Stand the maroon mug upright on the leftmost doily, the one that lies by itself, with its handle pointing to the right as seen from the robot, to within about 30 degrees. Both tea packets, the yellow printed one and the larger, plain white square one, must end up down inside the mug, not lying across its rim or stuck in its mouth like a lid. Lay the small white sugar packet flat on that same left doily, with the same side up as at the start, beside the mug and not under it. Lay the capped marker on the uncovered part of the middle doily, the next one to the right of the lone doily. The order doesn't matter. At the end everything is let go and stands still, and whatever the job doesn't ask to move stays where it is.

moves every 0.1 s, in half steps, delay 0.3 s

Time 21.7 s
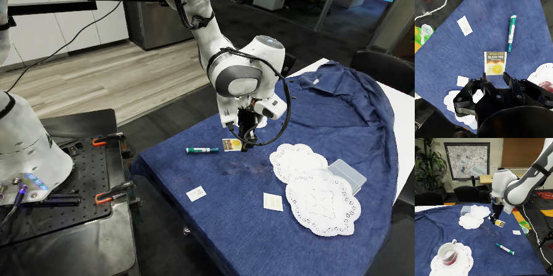C545 R543630381501600500487500599055e457490353

R529484564501474498490
R535490577501472496490
R528492566501476496490
R531492571503476490490
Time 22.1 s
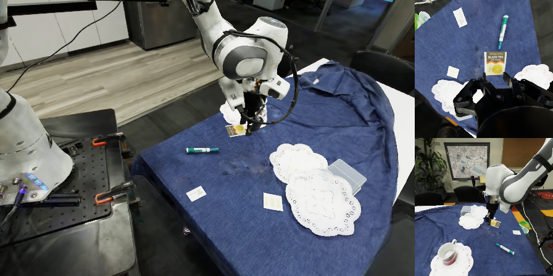C545 R545626390502600500477500597055e456490356

R535490574507474482490
R539488575509474477490
R541488582513472469490
R543488586516472466490
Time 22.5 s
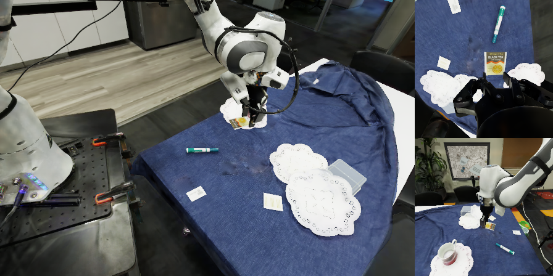C545 R549626401506600502468500595055e457493359

R533490570513474472490
R530490570515474470490
R533488572516474469490
R528488560513478472490
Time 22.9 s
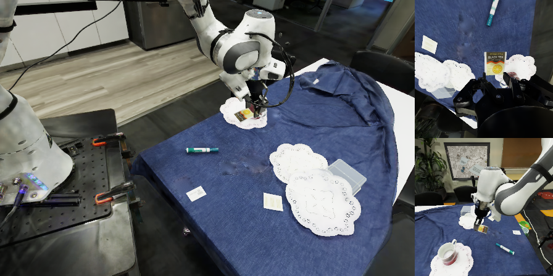C545 R555625414520597510458499591055e458496362

R528488566515476470490
R533486572517474467490
R531486563516478472490
R535488567519476471490
